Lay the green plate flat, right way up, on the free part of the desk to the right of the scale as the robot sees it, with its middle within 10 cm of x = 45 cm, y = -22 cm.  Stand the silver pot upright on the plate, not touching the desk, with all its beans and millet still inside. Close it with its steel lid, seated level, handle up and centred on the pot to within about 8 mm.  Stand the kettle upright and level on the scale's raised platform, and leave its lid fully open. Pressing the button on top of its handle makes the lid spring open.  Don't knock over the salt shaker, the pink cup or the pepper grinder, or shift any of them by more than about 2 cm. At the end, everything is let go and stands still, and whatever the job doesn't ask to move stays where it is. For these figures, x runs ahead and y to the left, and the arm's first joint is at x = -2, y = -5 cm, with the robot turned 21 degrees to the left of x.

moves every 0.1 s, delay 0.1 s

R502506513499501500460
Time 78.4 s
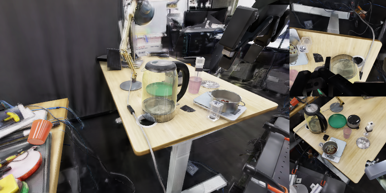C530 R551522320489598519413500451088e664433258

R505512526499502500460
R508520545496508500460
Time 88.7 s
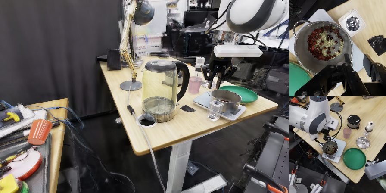C530 R575564381500600500400500507029e624421308

hold
hold
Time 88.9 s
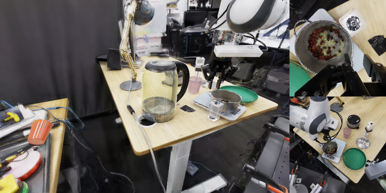C530 R575564381500600500400500507029e624421309

R499511497
R498522495
R497527497
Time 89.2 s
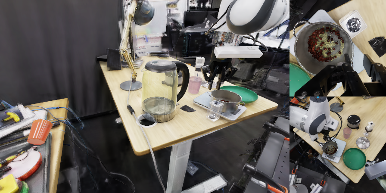C530 R575567380500600499400500507029e623422310

R498522500
R499514502
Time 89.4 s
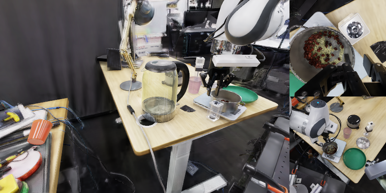C530 R575573379500600499400500507029e620423314

R500512502
R500506502
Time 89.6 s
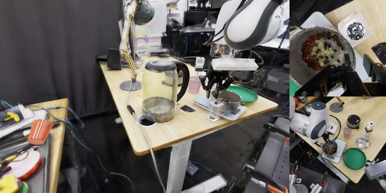C530 R575575379500600499400500507029e619424317

R500502501
hold
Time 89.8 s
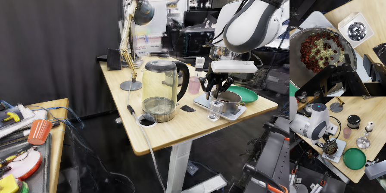C530 R575577380500600499400500507029e618424318

hold
hold
R500499500500500500470
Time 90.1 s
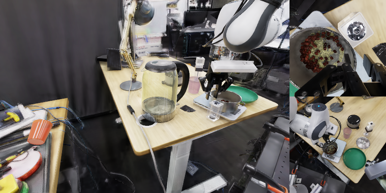C530 R574577380500600500400500507029e618424318

R500499500500500500470
R500499500500500500473
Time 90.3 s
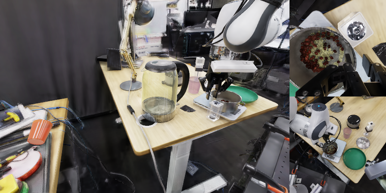C530 R574576380500600500400500507022e618424318

R500499500500500500483
R500499500500500500492
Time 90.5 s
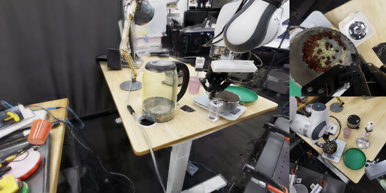C530 R575576380500600500400500507007e618424318

R500499500500500500493
R502491502500500500493
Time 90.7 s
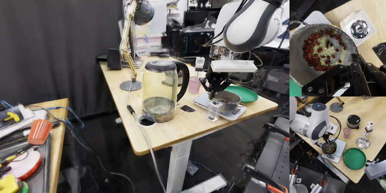C530 R575576380500600500400500507006e619424318

R505483504500500500493
R516482514
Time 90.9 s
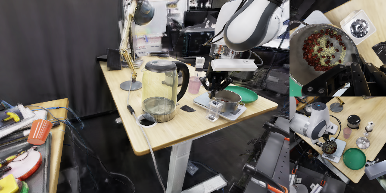C530 R575574380500600500400500507006e620424316

R525487522
R536493533
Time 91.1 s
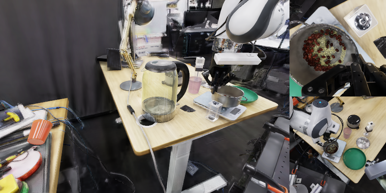C530 R579570383500600500400500507006e622423314

R539492538
R542496540
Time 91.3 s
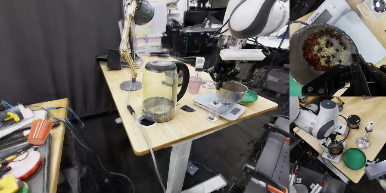C530 R587568391500600500400500507006e624423315

R542500541
R538511537
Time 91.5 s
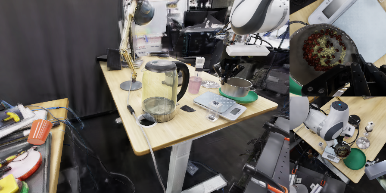C530 R596567399500600500400500507006e625423318

R534517534
R526518526
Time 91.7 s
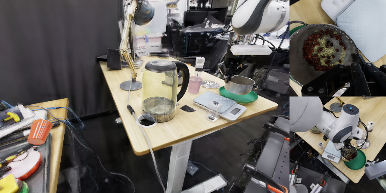C530 R605570406500600500400500507006e626425323

R522513523
R511505512
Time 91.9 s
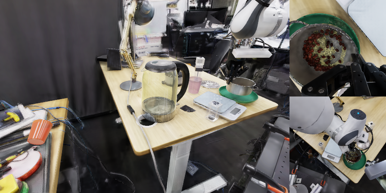C530 R610573411500600500400500507006e626427329

R502502505
R497500500
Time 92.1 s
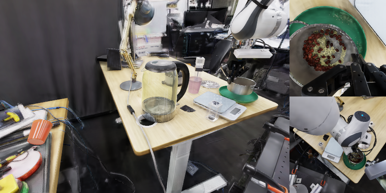C530 R613574414500600500400500507006e626428331

hold
hold
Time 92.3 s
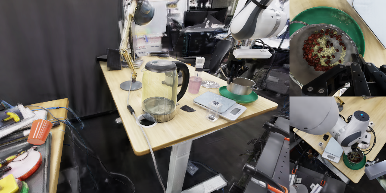C530 R612574414500600500400500507006e626428331

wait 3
R503511503
R505521505
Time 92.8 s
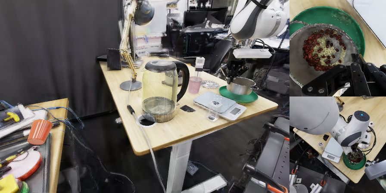C530 R612574414500600500400500507006e626429331

R504523506
R500515503
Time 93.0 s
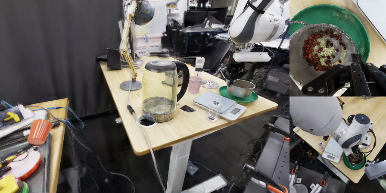C530 R614579414500600499400500507006e626430334

R498506501
R499506500
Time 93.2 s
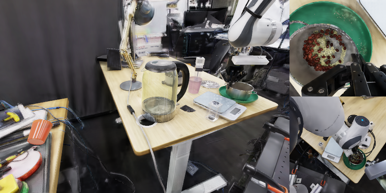C530 R613582415500600499400500507006e625432337

R500506500
R500503501
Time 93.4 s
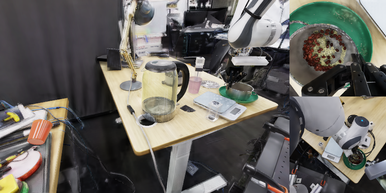C530 R613582415500600499400500507006e625432337

R500503500
R500503500
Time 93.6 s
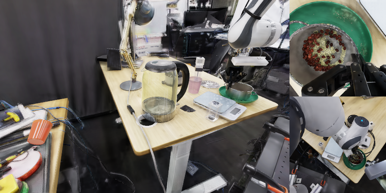C530 R613582415500600500400500507006e625432337

R500503500
R500503500
R500502500
R500502500
R500502500500500500517
R500501500500500500517
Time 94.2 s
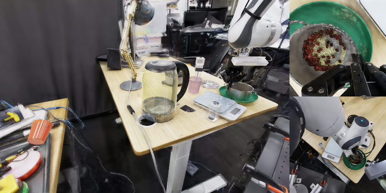C530 R613582415500600500400500507006e625432337

R500491501500500500517
R500479501501500500508
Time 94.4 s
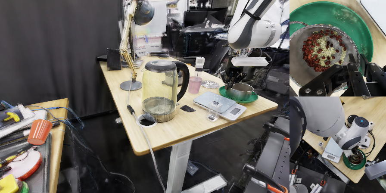C530 R613582415500600500400500507023e625432337

R498473510
R497476519
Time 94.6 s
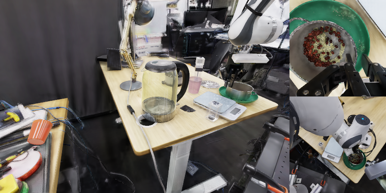C530 R613578416499600501400499507023e626431335

R492483539499502499500
R490487552499503499500
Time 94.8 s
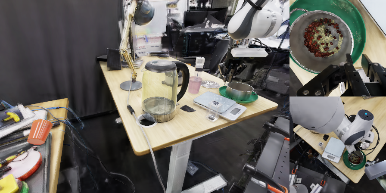C530 R612573422499600501400499507023e626431335

R488501558499504499500
R488513557499505500500
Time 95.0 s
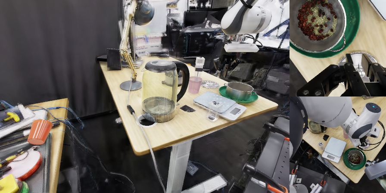C530 R609571433500600501400499510023e624435340

R489516547499503500500
R490511538
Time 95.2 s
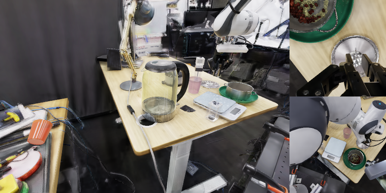C530 R607575445499600500401499513023e622441348

R495502518
R499498504
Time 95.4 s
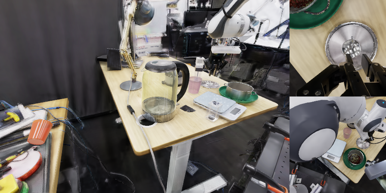C530 R605578451499600500401499513023e621446353

R501497497
R500497499
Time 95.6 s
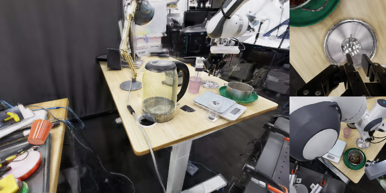C530 R605578452499600500401499513023e621447354

R500498500
R500498499
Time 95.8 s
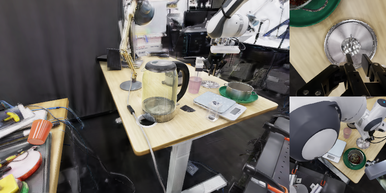C530 R605577452499600500401499513023e621447354

R500498499
hold
hold
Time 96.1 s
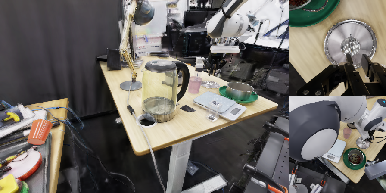C530 R605577452499600500401499513023e621447354

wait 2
R501512499
R501525498500499500500
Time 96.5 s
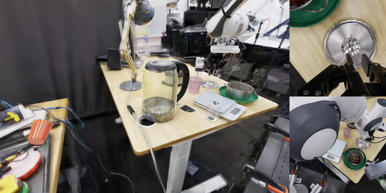C530 R605577451500600500401500513023e621447354

R500532500
R499528502
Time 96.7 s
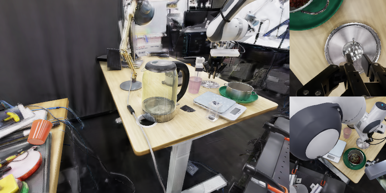C530 R606584451500600499401500513023e621449356

R499517503
R499512502
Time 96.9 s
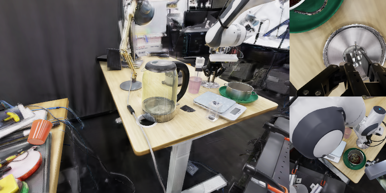C530 R606589451500600500401500513023e620452358

R499507502
R498503502
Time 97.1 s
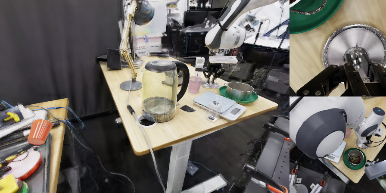C530 R606591451500600500401500513023e620453359

R499500502
hold
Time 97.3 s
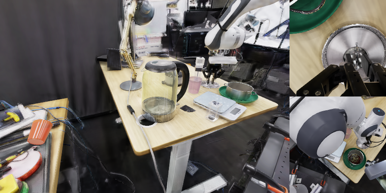C530 R606591451500600500401500513023e620453359

hold
hold
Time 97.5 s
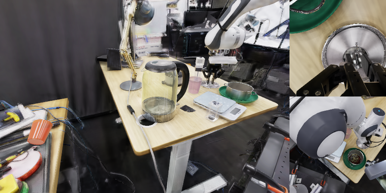C530 R606591451500600500401500513023e620453359

hold
hold
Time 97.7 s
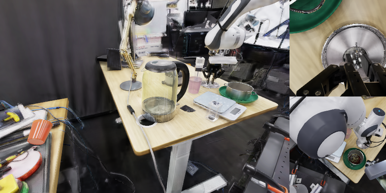C530 R605591451500600500401500512023e620453359

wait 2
R500500500500500500476
R500500500500500500476
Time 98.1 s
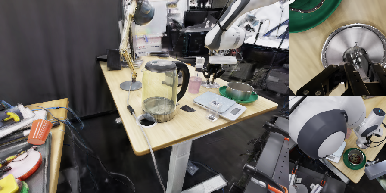C530 R605591451500600500401500512022e620454359

R500499500500500500479
R500499500500500500489
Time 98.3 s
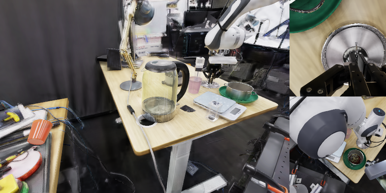C530 R605591451500600500401500512007e620454359

R499489499
R499479498
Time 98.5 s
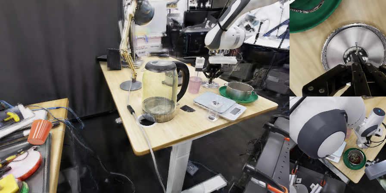C530 R605590451500600500401500512004e620453358

R497463488
R496456479
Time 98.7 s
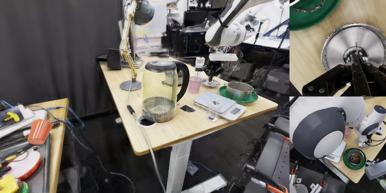C530 R605585451499600500401499512004e621450356

R497449468
R501446464500501499496
